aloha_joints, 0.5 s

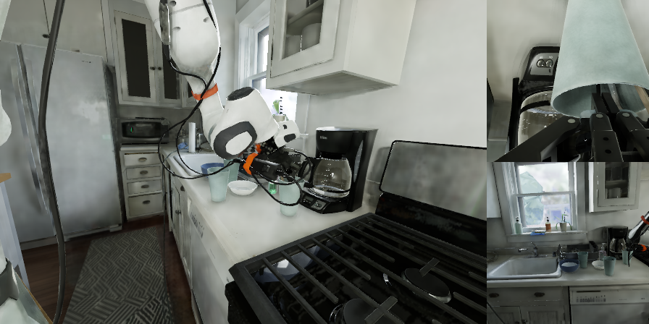R joints -34 20 17 -132 21 196 -22, 637 -250 136, 65 -24 -72, 35 94 0, 4. Camera 17 -405 319, 85 47 -21, 49 -87 4
[-0.594, 0.345, 0.295, -2.305, 0.364, 3.424, -0.384, 0.05]

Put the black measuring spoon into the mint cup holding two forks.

[-0.605, 0.366, 0.302, -2.283, 0.344, 3.423, -0.378, 0.00]
